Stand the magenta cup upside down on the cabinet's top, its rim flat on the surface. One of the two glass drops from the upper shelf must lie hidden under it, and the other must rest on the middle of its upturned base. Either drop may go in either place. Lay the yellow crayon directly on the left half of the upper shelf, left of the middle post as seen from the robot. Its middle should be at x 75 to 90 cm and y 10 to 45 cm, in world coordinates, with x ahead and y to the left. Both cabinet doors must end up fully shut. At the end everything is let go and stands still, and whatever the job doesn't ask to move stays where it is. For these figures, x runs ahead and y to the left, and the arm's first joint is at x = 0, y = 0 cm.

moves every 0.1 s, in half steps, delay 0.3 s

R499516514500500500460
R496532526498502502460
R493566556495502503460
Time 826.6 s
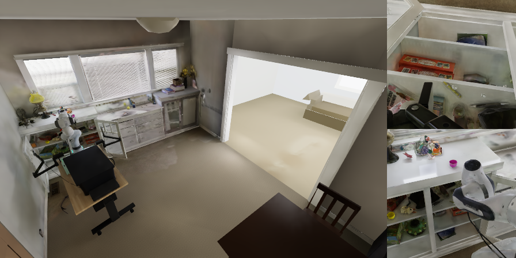C531 R005878887497595531422517440088e073793770

R491596582493504505460
R490624606491504504464
R490644623491504502473
R488650635490502500483
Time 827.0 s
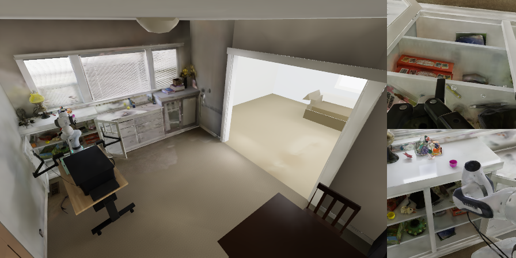C531 R004884891495595530421515441057e069790777

R486652642490502500493
R483652646489502502500
R479654647489502504500
R475654646489502504500
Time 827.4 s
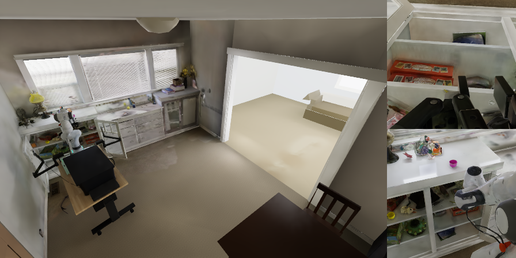C531 R003904905493596526419510443030e055784800

R471654645491502502500
R465652646495498505500
R458650648496494509500
R439640648504476519500
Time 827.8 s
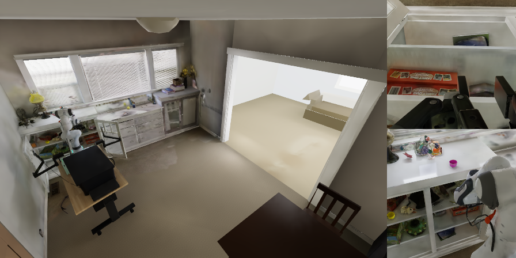C531 R002925923492598520417505444030e039788829

R424628651510462529500
R406600643520444539500
R393576636526434547500
R387552626531428552500
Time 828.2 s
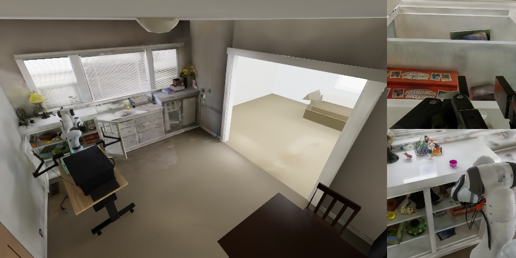C531 R000946941485597518422500437030e033803853

R386536620535428553500
R397526608534436549500
R409524594529444544500
R426520573523456534500
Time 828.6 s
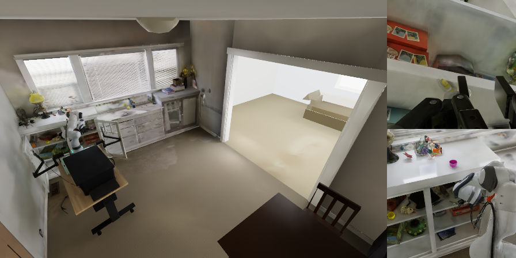C531 R000956955457589517451493413030e046821872

R442514558518466527500
R460506540512478517500
R475498527508488510500
R486492517505492505500
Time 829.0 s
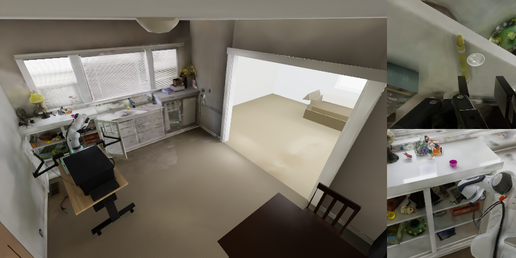C531 R000960965439578514474497403030e059839881

R491490510503494503500
R496490507503494503500
R497492505502494500500
R499494504
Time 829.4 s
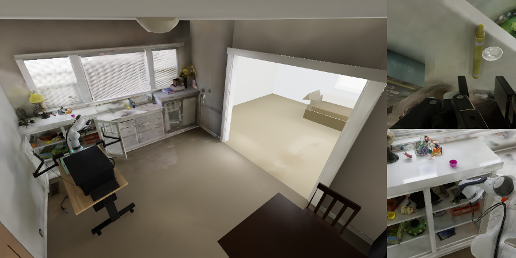C531 R000960968435575514477499403030e060845882

hold
hold
hold
hold
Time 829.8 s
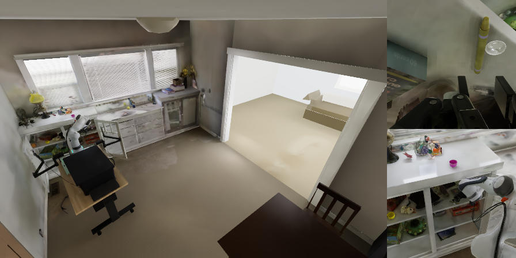C531 R000959968435575513479499402030e060845882

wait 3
R496504499
R492508498
R490512500
R487514501
R487516503
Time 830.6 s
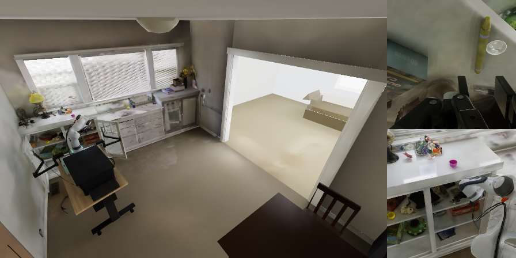C531 R000960968435575513480499402030e060845883

R487516505
R485518505
R482518506
R482518506
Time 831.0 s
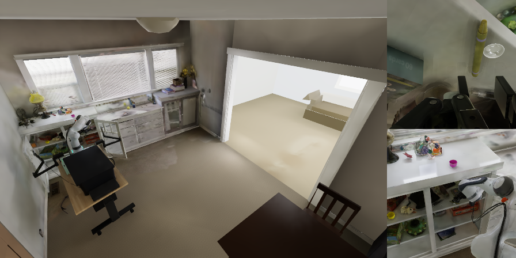C531 R000961967434574512480498402030e060847883

R482518508
R484520509
R486520509
R490522508
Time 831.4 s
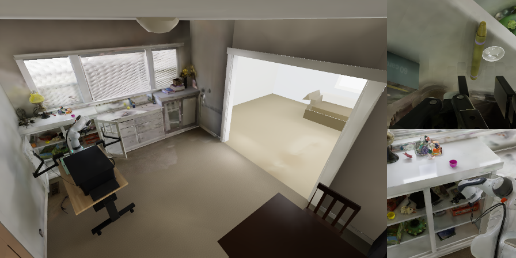C531 R000963967434574512480498402030e059849883

R494524509
R498522510505502497500
R500524510505502495500
R500524510505502495500
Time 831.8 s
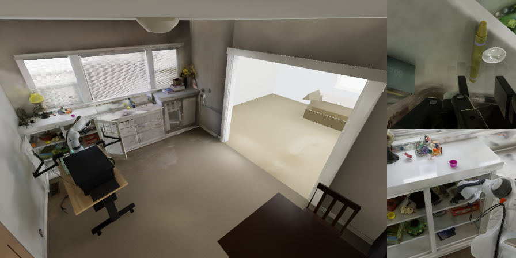C531 R000965967433573511481497402030e058851884

R500520510503502495500
R500522510503504495500
R500524508503504495500
R500522508503502495500
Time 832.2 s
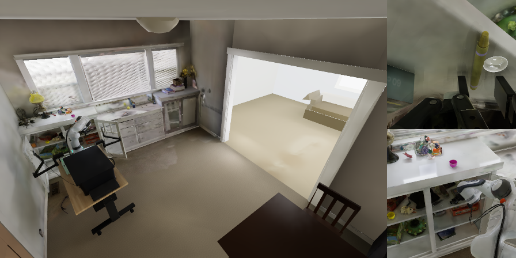C531 R000967967433573511481498402030e058852884

R500526508503502495500
R501532506503502495500
R501532506503502495500
R501538504503502495500
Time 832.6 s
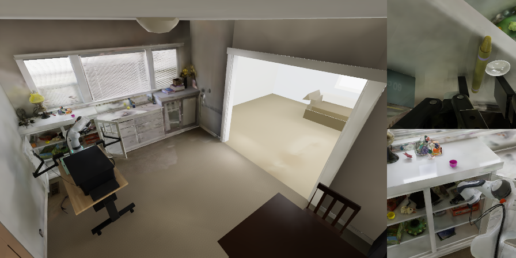C531 R000967968433573512481498402030e058853884

R502544502503502495500
R502544502503502495500
R500500500500500500500
hold
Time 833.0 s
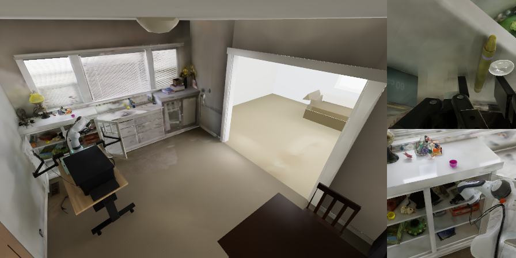C531 R000967968432573512481498402030e058854884

hold
hold
R500500498500500500470
R500500498500500500470
R500500498500500500472
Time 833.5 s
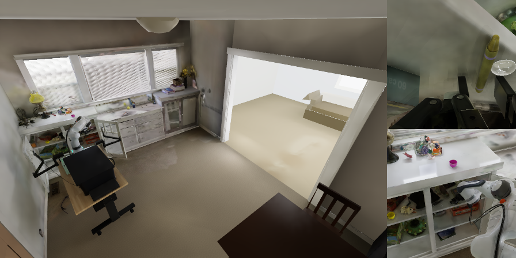C531 R000967968432573512481499402030e058854884

R500502498500500500482
R500502498500500500491
R500500498500500500494
R500500498500500500494
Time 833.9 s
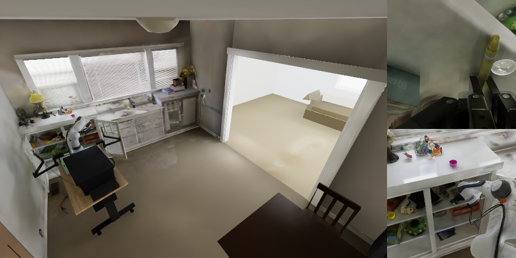C531 R000967968432573512481499402006e058854884

R500502498500500500494
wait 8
R505482495
R512464491
R511454468498504491494
R512446445498506483495
R504448400495510468494
R496452364491516457495
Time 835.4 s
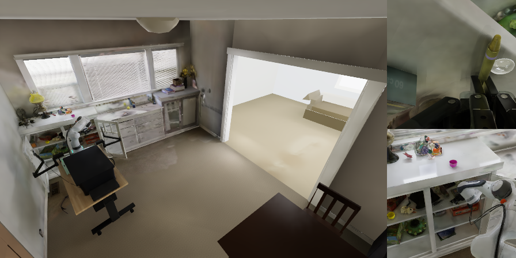C531 R000966967431572511481498402006e058851884

R497458335488520446494
R499456325489524440494
R492448330493530443494
R483436340497532448495
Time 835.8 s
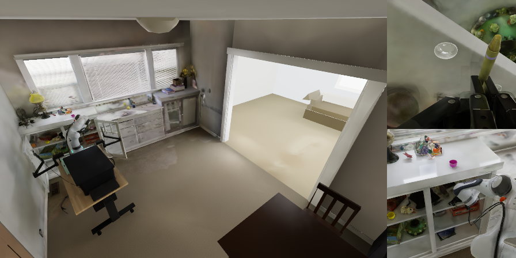C531 R000964950441580508479495402006e051838880

R455432356503536462495
R432434367506538473495
R401442387509542488495
R379452401510542500495
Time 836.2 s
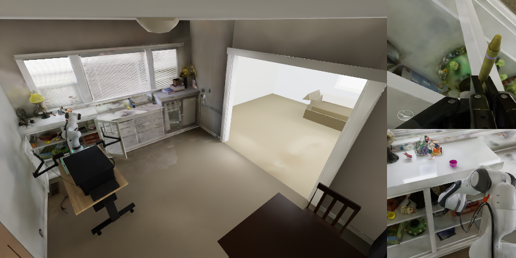C531 R000963922465593506469495405006e027820867

R362460413512542509495
R354466421513542513495
R346470428515542514495
R333474433515540516495
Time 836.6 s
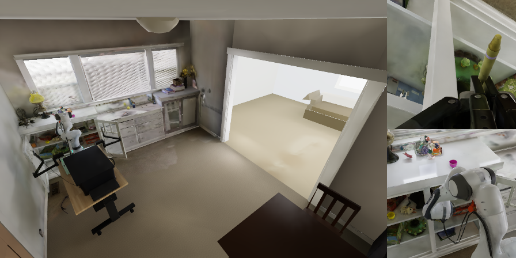C531 R000959903472595513454499411006e007813849

R310480459517534522495
R297488482518526527495
R294498531522516530495
R297506571523508532495
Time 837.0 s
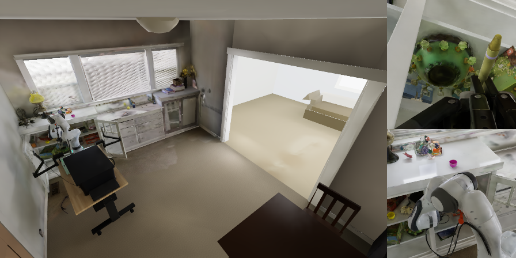C531 R000958888471593522440500420006e000816833

R307510601525500532495
R312510613525496532495
R328508604522494530495
R339504593520492529495
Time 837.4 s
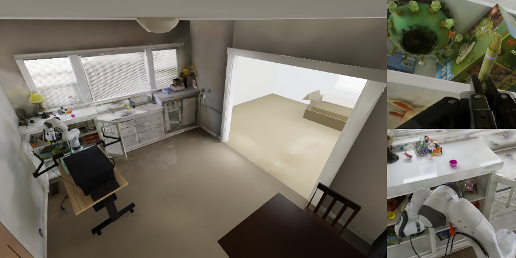C531 R000959891462587531437500422006e000829827

R363504569517492526495
R382504549511494523495
R405506532508496518495
R419506521507498516495
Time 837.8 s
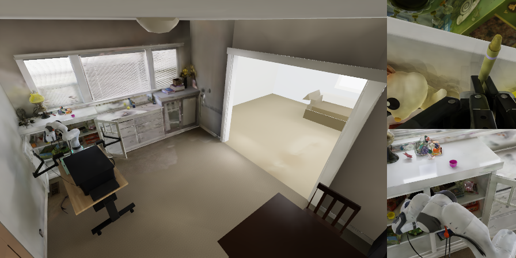C531 R000963905453580537440502420006e000846832

R434500510503498513495
R446496502502500511494
R457496498500500508495
R464500494501500506495
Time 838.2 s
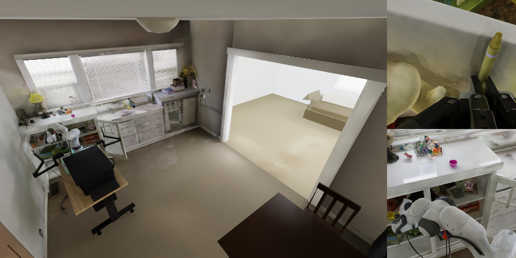C531 R000967910449577539442502419006e000857834

R469500493
R471502491
R474502490
R474502490
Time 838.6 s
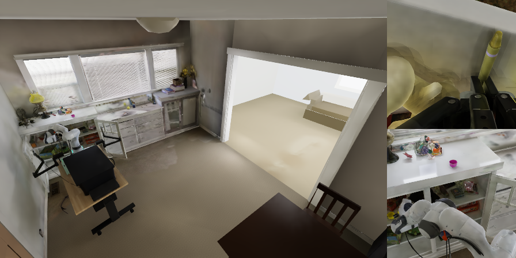C531 R000967910447575539442501419006e000860835

R476502490
R476502488
R478502489
R478502489
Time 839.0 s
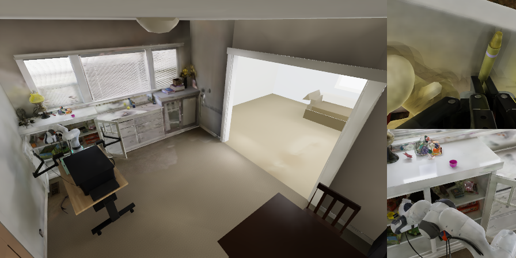C531 R000967911447575539442501419006e000861835

R480502487
R484502488
R500500500
hold
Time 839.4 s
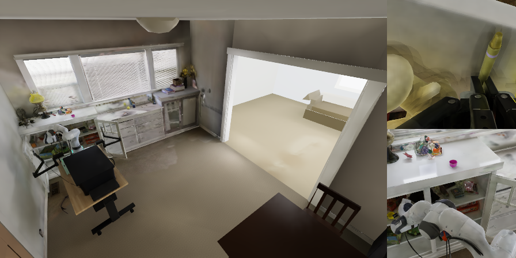C531 R000967911446575539442501419006e000862835

hold
hold
R502500500500500500514
R502500500500500500514
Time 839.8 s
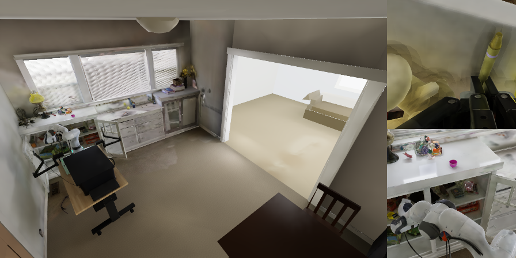C531 R000967911446575539442501419006e000862835

R502500500500500500514
hold
R501500496
R501500496
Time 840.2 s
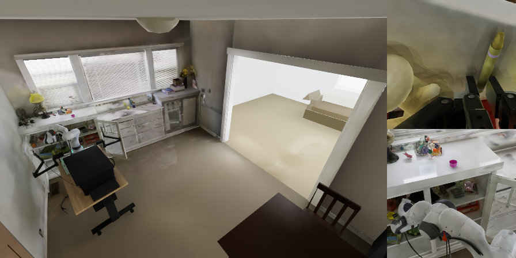C531 R000967911446574540441501419020e000863835

R501500496
R501500496
R501500496
R501500496
R501500496
R511484486
R521468478
R551440458498500498500
R578414438
R619410420492500490500
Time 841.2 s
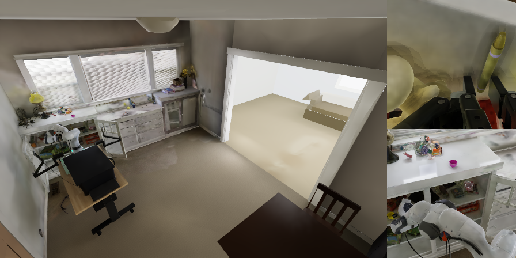C531 R000967911446574540441501419020e000861835

R652412408487500485500
R684422405483502478500
R704430405481502475500
R717436429483504478500
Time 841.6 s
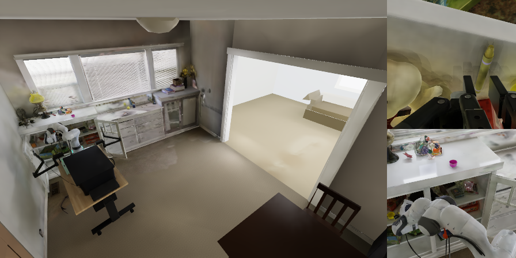C531 R000964905449576539439500421020e000849834

R724440453484508480500
R718444497487512485500
R708446533492516490500
R693448561495518493516
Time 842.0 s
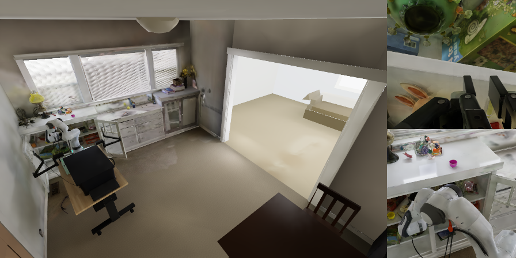C531 R000962897460585534435499424020e000830836

R682452574497520495516
R668456583498520498514
R655458587500520500500
R620462601503518503500
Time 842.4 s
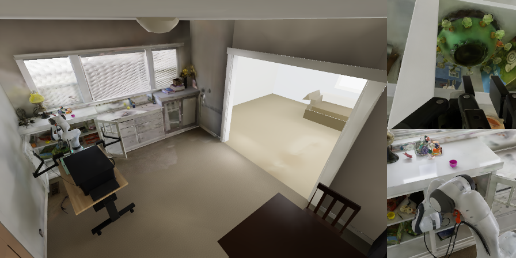C531 R000961907469589533426500432031e000820843

R587466614507514506500
R531472626510510509500
R485480636514506511500
R453490627513502513500
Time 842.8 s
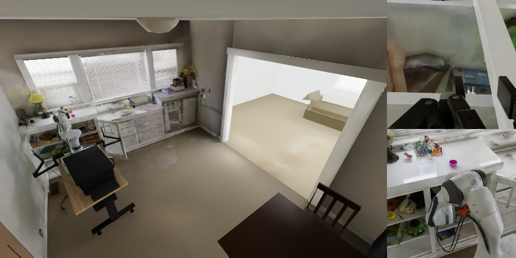C531 R000961924475590536419501441036e004819853

R439498613514500511500
R445500588512498511500
R454496567508498508500
R467488544507498506500
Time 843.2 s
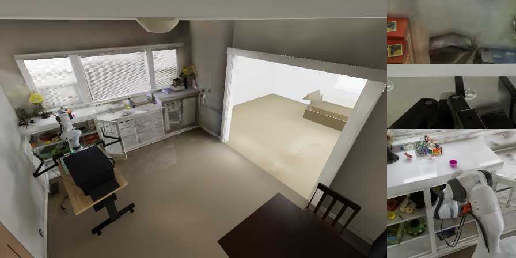C531 R000961942473587542417501445036e007824860

R477480528505498505500
R484474515
R490472508
R490470506
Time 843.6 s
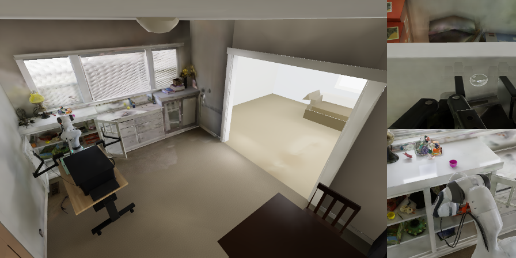C531 R000964950471585544417501445036e006830863

R491470504
R493472503
R496476499
R501482496
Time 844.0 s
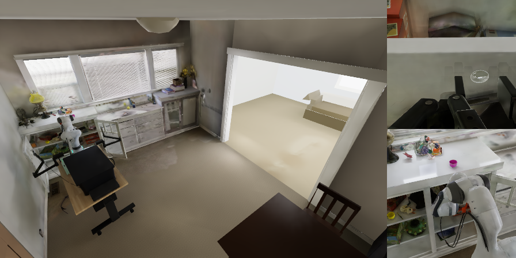C531 R000963951470584545417500445036e006831863

R503488495
R506496491
R508500492
R506502491
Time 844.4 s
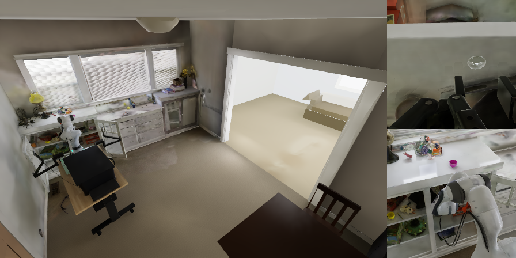C531 R000960952469584545417500444036e006830863

R505502495
hold
hold
hold
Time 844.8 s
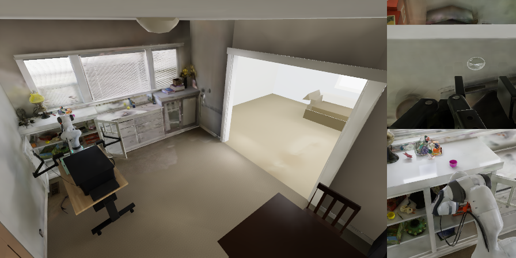C531 R000960951470584545417500444036e007829863

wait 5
R491512510
R485526521
R483536523
R482546525
R485548521
R486544517
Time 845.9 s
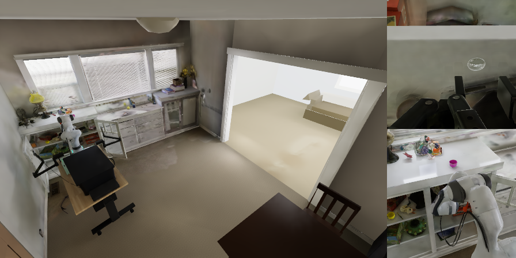C531 R000960951469584545417500444036e006830864

R488536516
R488530516
R489526514
R489522514
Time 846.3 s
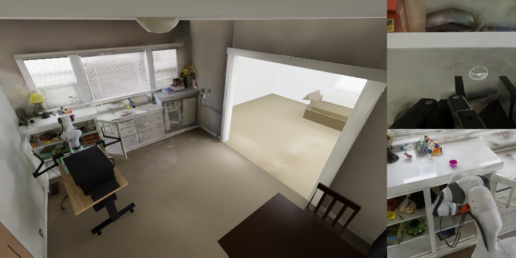C531 R000965952470584545417500444036e006833865

R489520512
R491518512
R491516512
R491516512
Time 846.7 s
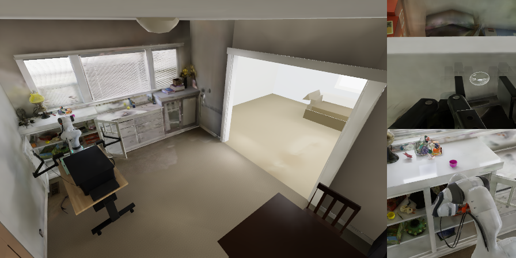C531 R000966952470584545417500444036e005835865

R491516512
R491516510
R494512507
R495508505
R498502502500500500464
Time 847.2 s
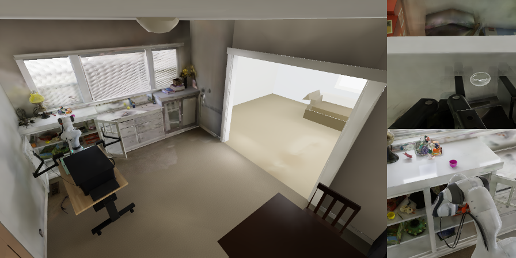C531 R000967953469584545417500444036e005836866

R500502498498500498464
R501502496498500498467
R503502495498500498477
R502504492498500498483
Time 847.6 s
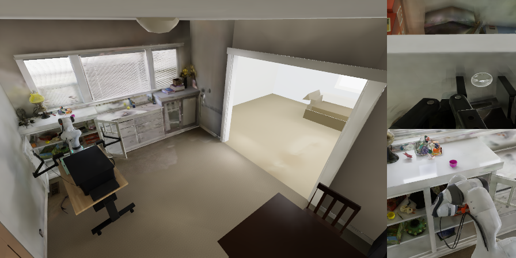C531 R000968955469583546417500444024e005838866

R504504493498500498483
R504504493498500498483
R504504493
R504504493
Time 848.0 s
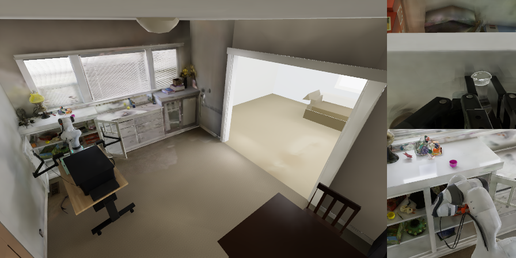C531 R000968955469583546417500444018e005838866

R504504493
R504504493
R504504493
R504504493
R504504493
R504504493
R504504493
R504504493
R504504493
R504504493
R510488484
R518470475494500499490
R543452448487500493490
R569432421482500490490
R600408396473500484490
R623392376468500480490
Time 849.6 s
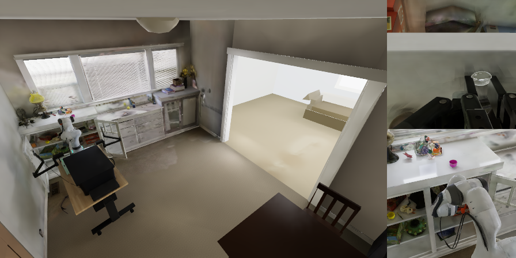C531 R000968954470584545418501443018e005835865

R635370375468502478490
R640352380471502481490
R634334409478504487490
R622322433486506491490
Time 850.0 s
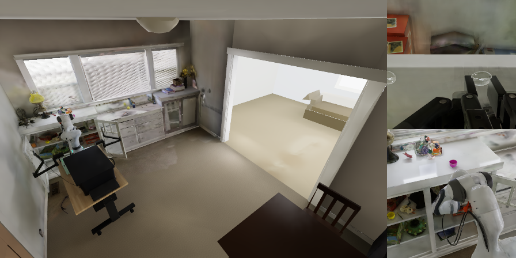C531 R000959943477591534418500443018e010820858

R605314464495508497490
R593312486500510502490
R580314500503512505490
R574318507505512505490
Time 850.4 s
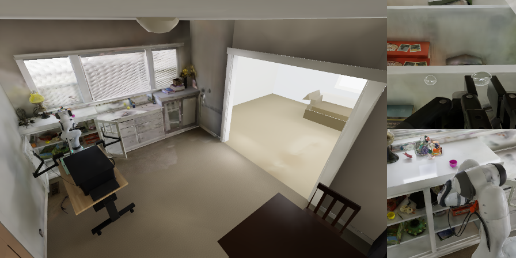C531 R000936937484595526417501445018e021801846

R572322510507512506490
R573324515507514506490
R572324516507514506490
R571324522507514506490
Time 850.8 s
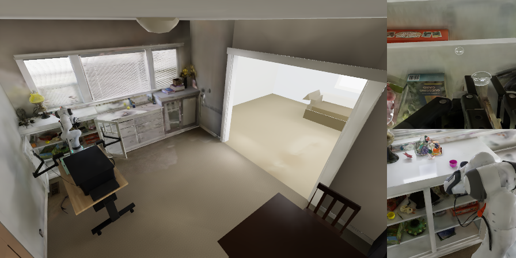C531 R000910942484594530414502449018e033790833

R568324528506512508490
R567324532507512506490
R559346546509510506490
R552368559511506507490
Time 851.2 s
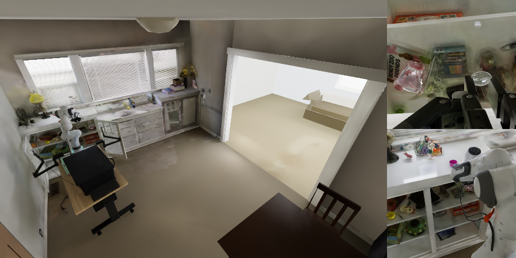C531 R000886947484593534411501454018e042785823

R537414589513500507490
R525452614517492508490
R510488627516488510490
R502508636516486510490
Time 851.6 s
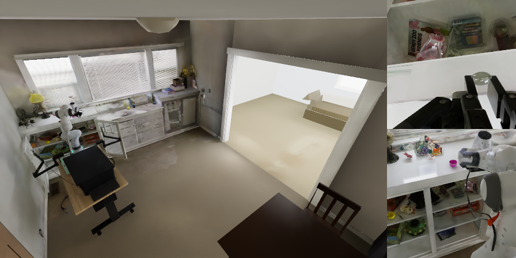C531 R001865955483590540409501459018e046784819

R495522622515490507490
R492524605513492507490
R489524575511494507490
R489522555509496506490
